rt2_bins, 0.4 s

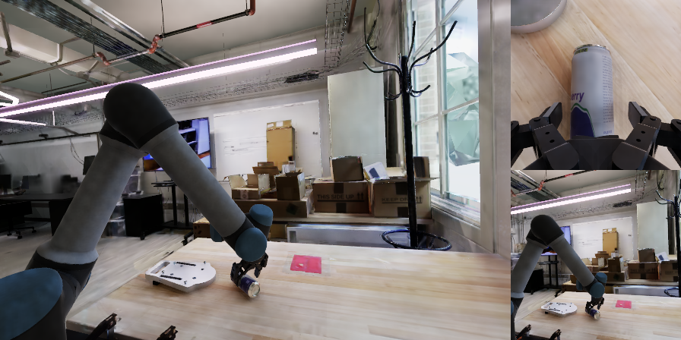R 511 -216 45, 26 32 -91, 79 -61 1, 76. Camera -210 -500 473, 95 30 -4, 30 -95 -6

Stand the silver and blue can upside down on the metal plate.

0 129 129 125 128 128 128 27
